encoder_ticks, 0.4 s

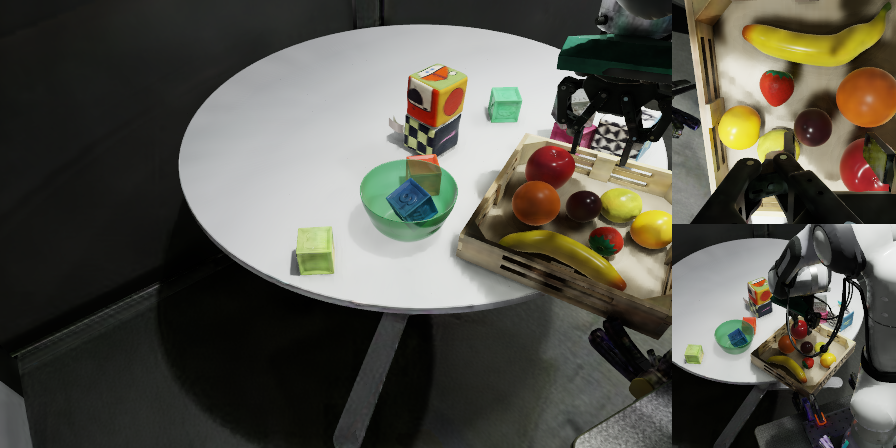R joints 34 10 -33 -141 11 144 56, 453 1 152, -10 1 -99, 88 46 -8, 59. Camera 137 531 561, 65 -26 -71, -44 -90 -8
2432,2158,1674,442,2170,3688,2680,59

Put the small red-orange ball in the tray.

2434,2171,1673,453,2160,3688,2695,58
